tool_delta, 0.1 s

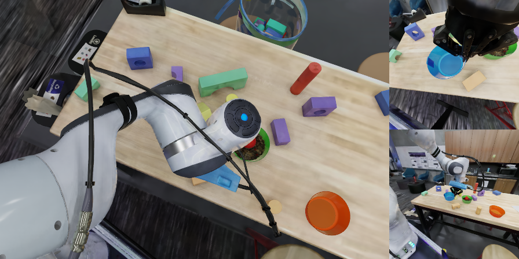R 20 775 187, -18 98 8, 93 19 -30, 3. Camera 876, 0 95 30, 100 0 0

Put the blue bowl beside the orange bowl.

R499502490502498501497
